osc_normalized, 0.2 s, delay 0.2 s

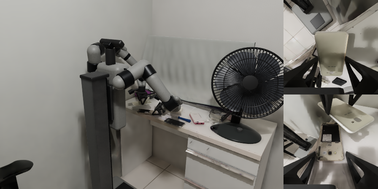R 384 -38 14, -33 73 -60, 91 42 0, 87. L 358 81 77, -4 3 -100, 55 84 0, 77. Camera -835 -954 715, 71 61 -34, 65 -76 0

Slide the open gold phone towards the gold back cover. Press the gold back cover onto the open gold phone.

[0.000, 0.000, 0.000, 0.000, 0.000, 0.000, -0.93, -0.029, -0.015, -0.018, -0.003, 0.008, -0.112, -0.49]
